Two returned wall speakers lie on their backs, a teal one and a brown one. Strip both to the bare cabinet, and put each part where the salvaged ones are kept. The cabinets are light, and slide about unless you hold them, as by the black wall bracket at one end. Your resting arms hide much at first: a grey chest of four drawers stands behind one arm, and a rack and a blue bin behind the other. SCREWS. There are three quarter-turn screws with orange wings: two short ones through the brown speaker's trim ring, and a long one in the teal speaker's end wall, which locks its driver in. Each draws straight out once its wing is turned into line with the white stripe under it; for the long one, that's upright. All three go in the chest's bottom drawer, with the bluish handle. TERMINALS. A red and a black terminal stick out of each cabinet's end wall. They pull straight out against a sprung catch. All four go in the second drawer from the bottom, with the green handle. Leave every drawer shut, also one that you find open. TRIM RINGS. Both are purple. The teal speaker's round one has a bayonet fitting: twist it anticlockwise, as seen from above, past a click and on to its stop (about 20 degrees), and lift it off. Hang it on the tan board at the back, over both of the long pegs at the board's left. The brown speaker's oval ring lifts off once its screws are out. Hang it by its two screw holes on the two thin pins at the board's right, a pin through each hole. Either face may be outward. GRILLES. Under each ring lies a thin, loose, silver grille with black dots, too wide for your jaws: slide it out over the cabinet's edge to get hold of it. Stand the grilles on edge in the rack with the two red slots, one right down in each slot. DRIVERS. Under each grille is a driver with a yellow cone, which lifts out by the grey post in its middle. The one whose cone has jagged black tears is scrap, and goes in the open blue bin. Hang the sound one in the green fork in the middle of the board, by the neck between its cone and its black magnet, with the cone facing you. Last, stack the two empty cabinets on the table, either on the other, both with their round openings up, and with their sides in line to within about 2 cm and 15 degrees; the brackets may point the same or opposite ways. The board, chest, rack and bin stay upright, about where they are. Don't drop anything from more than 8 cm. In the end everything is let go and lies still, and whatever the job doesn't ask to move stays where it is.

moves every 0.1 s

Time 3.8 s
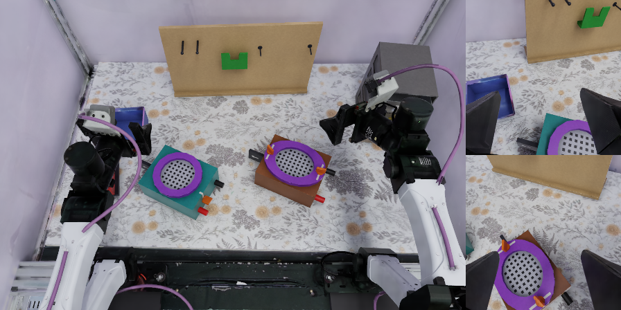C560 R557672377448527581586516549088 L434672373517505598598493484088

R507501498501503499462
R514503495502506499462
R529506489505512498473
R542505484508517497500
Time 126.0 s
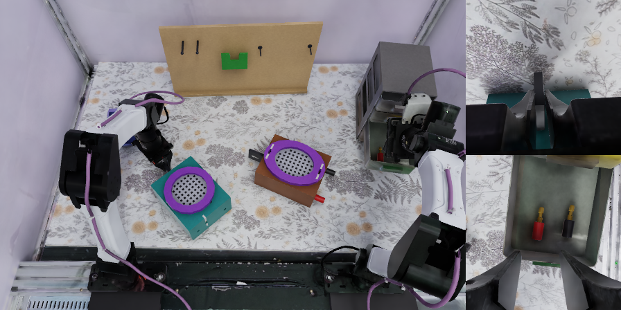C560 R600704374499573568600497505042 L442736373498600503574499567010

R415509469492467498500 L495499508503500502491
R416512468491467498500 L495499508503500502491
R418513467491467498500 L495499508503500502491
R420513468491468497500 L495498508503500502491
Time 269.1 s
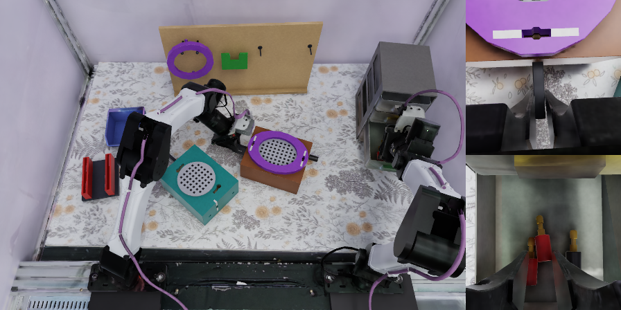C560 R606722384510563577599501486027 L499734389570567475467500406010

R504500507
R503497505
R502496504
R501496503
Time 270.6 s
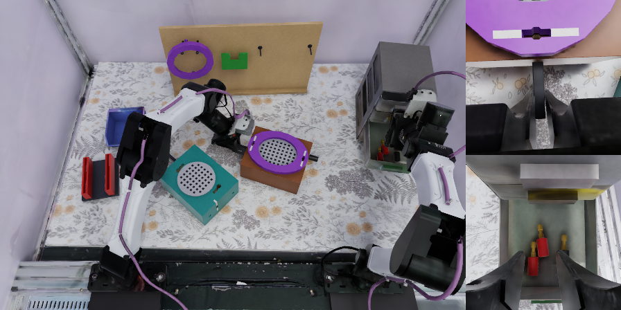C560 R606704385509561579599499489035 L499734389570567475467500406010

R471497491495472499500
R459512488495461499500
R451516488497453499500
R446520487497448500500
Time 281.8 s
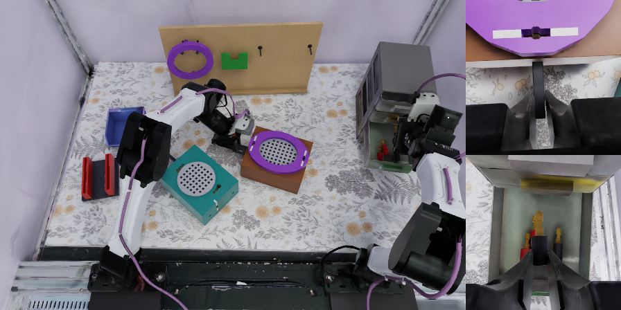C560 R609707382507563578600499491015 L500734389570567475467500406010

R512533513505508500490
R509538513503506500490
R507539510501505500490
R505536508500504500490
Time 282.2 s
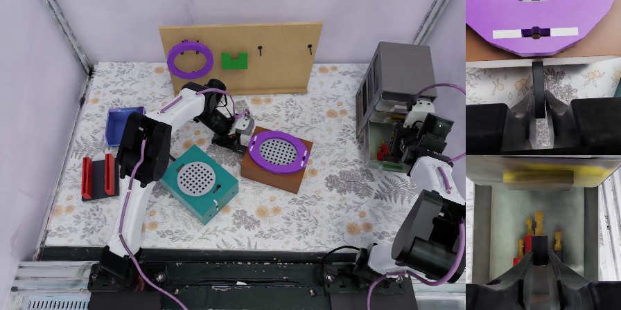C560 R610717384509563577599500488015 L500734389570567475467500406010

R505525507501504500490
R504516505502503500490
R504510505502503500514
R502510503502503500512
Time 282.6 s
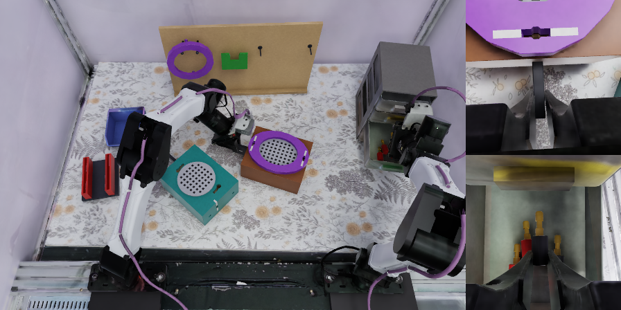C560 R611719385510562578599500488021 L500734389570567475467500406010

R501511502501503500511
R501512501
R501511501
R502507501
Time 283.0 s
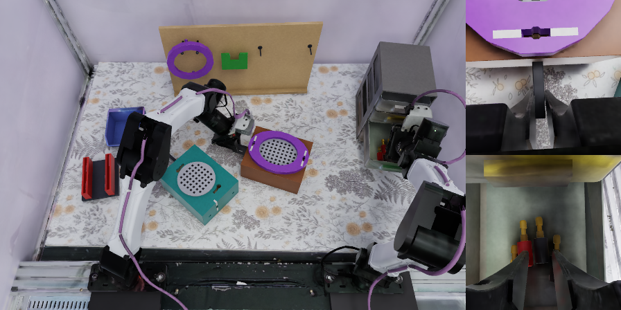C560 R611721385512562578599500485027 L500734389570567475467500406010

R501503502
hold
hold
R498502499
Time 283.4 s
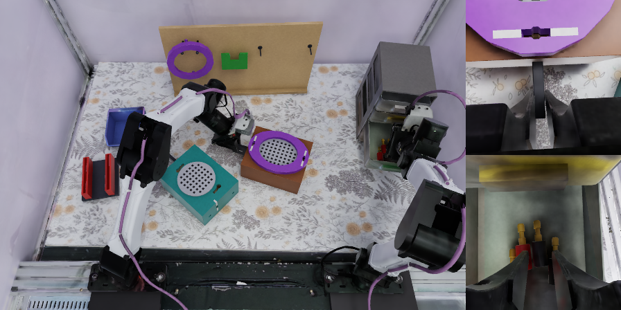C560 R612721386513561579599500484027 L500734389570567475467500406010

R498502499
R498502498
R498501498
R498502498
R499502498
R499501498
R499502498
R499501498
R499501498
R497495494497499502500 L500500500500500500529
R496489490495499502500 L500500500500500500529
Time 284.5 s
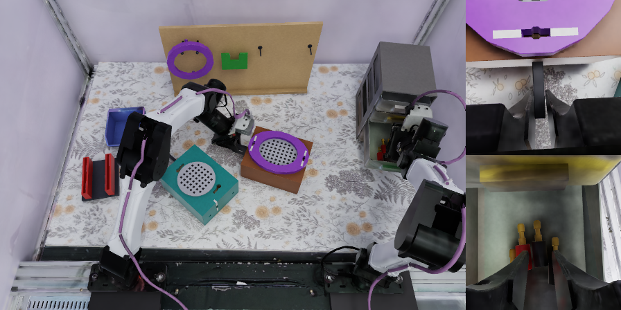C560 R612721385513561578599500484027 L500734389570567475467500406024

R494471484495499503500 L496490497498500501527
R493454481497499502500 L493480495497500501500
R492441475502499500500 L491461499
R489433470507498499500 L490444503500499500500
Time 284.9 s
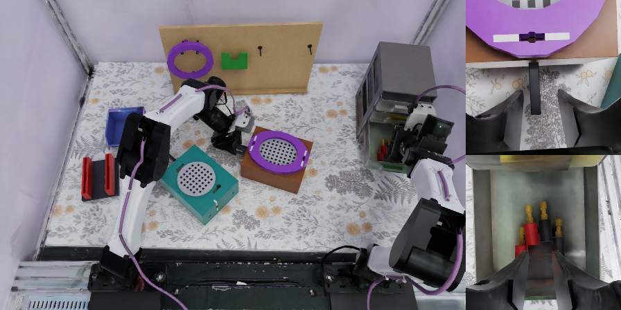C560 R608713378511565575599501484027 L499729389569567474466498406038

R486445461509498498500 L487442506503492499500
R486459456510498498500 L483450505504485498500
R487483455511498498500 L480468498502477499500
R487506453511497498500 L482482499502472498500
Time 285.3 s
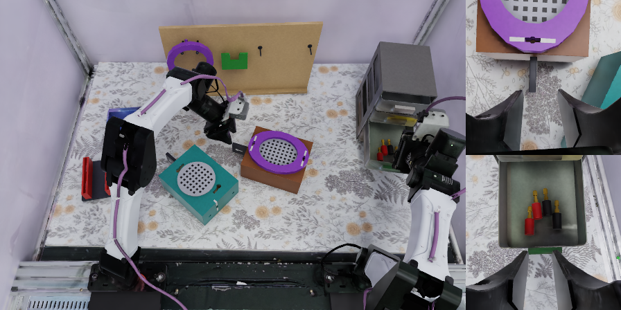C560 R605701365513556582599500484027 L495714387573567484478500402038

R492523465510497498500 L482495501501467499500
R498526479511497496500 L482499504502463498500
R503526499511497495500 L479499506503457498500
R509524513512497494500 L476496506504452498500
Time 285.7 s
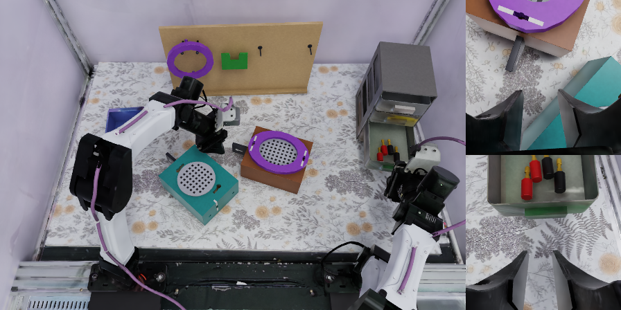C560 R603715354514553584598502483027 L488716380573568505510497401038

R509518517509497495500 L473493504504447497500
R510511516508497496500 L473492502505445497500
R509495515509498495500 L476495501504450497500
R509486513510498494500 L480496500504456497500
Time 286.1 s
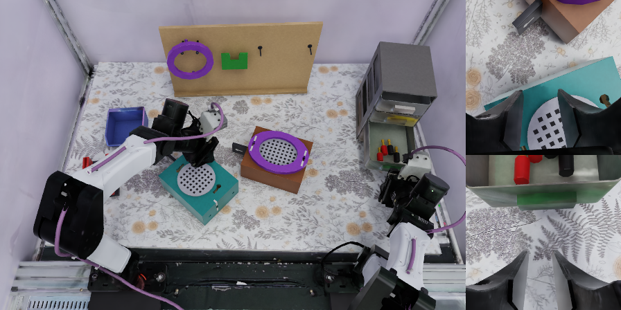C560 R603725356512554583599504483027 L479714374562569538553499415038

R507481512509498494500 L487498504503466497500
R506482510508498495500 L490500505502475497500
R505485508506498496500 L495500508503483498500
R505486508506498496500 L497501510503489498500
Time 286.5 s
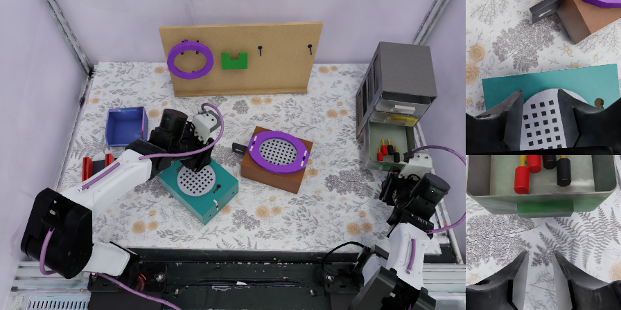C560 R604724357512551585599502484027 L476714372553568550570498429038

R504487507505499497500 L499501510503493499500
R504489505504499497500 L500500509503496499500
R502492503 L501500509504497499500
R502494502 L501500508504497499500
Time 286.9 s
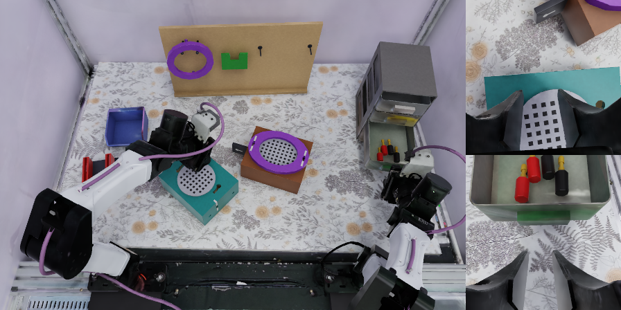C560 R605722358513548587599501485027 L475714373552568552572498431038

R501496502 L501500507503498499500
R501497501 L501500505
R501497501 L502500504
R501498501 L501501502
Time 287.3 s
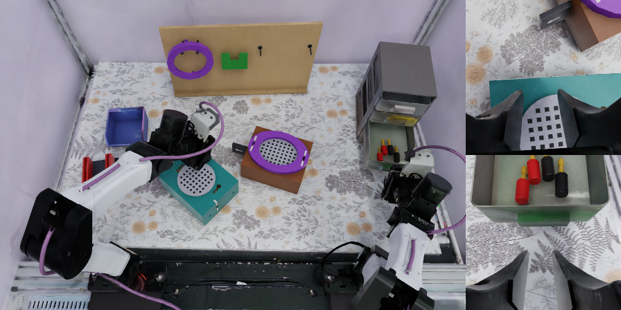C560 R605721358513547587599500486027 L475713375552566555573499432038

R501498501 L501502501
R501498501 L500503499
L500504499
L500503499
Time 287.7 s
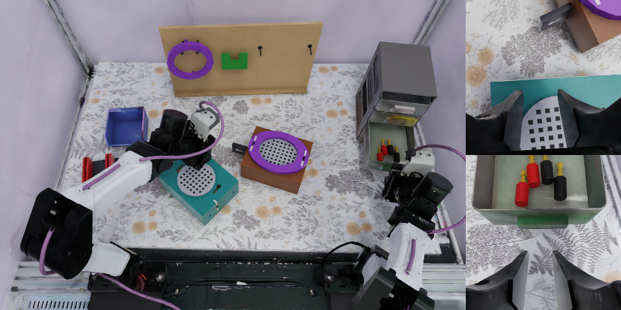C560 R605720359513546588599500486027 L476714375552566555573499432038

L500503499
R500502499
R500502499
R500502499
R502500507500501500500
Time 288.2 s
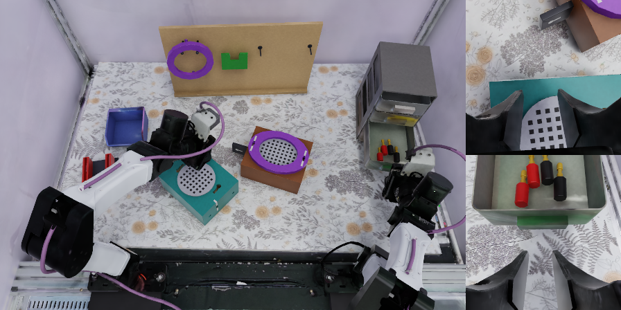C560 R605720359513546588599500486027 L476714375551566555573499432038

R505499515501502499500
R507497524503502499500
R509494529505502498500
R511491537507503498500
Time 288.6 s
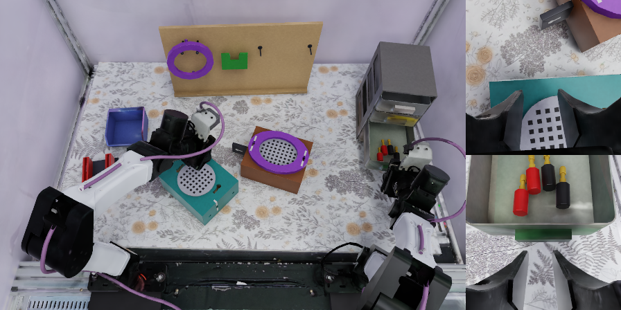C560 R606723364512549586599500486027 L475714375551566555573499432038

R512486544509503497500
R512485551511503497500
R512485554512503498500
R512485554512503498500
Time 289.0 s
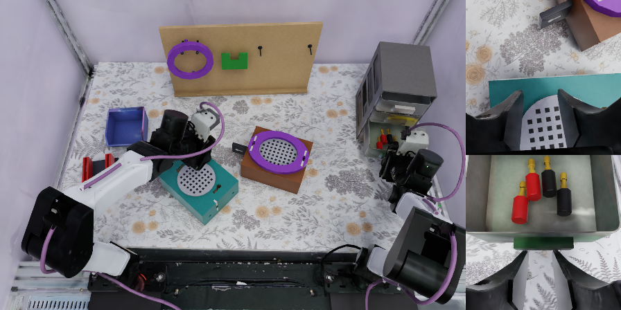C560 R608725377512547587599500487027 L475714375551567554573499432038

R512483554512503498500
R510483548511502498500
R508485541510502498500
R507485533508502498500
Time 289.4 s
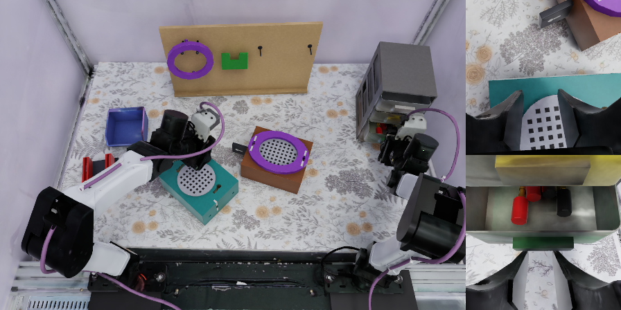C560 R610725389512544589599501487027 L475714375551567554573499432038

R506485528507502498500
R505485524507502499500
R505486522506502499500
R503488516506502499500
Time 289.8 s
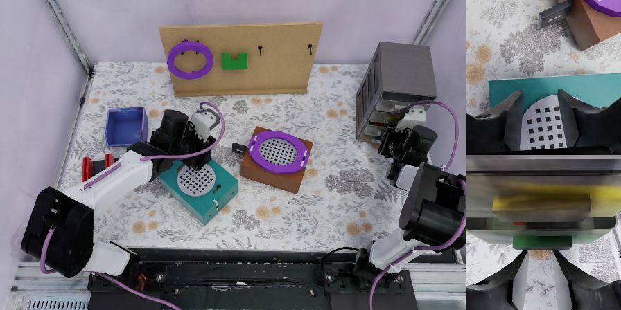C560 R611724395512542590599501487027 L475714375551567554573499432038

R502489512505502499500
R501489508505502499500
R501490506504502500500
R501490506504501500500
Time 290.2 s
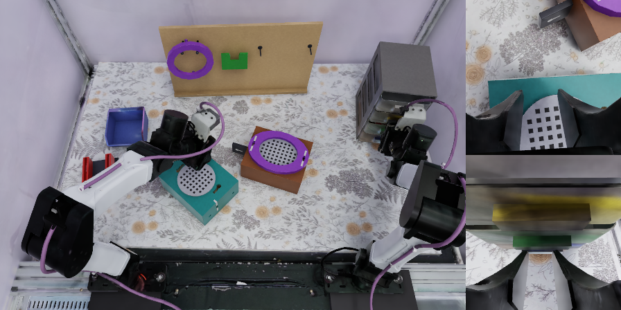C560 R611724396512541590599500486027 L475714375551567554573499432038

R501490506504501500500
R501491506504501499500
R500494504503501499500
R500496503
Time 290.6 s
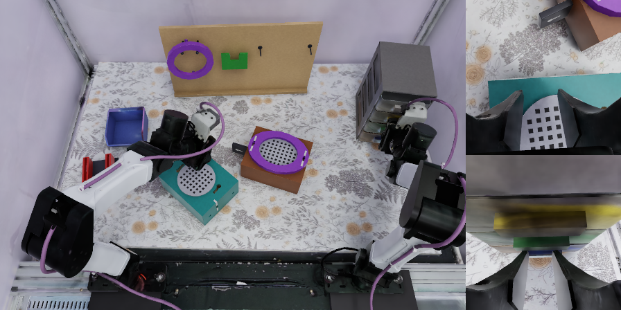C560 R611722397514540591599500485027 L475714375551567554573499432038

R500496502
R500497501
R500498501
hold
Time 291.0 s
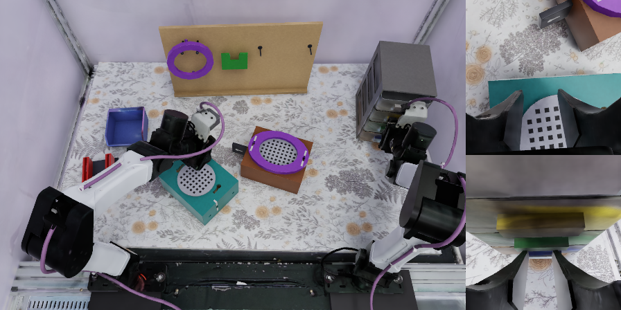C560 R611721398514538591599500485027 L475714375551567554573499432038

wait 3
R500502499
R500502499
R500502499
R500502499
R500502499
R497503489499499501500
R494505479498499501500
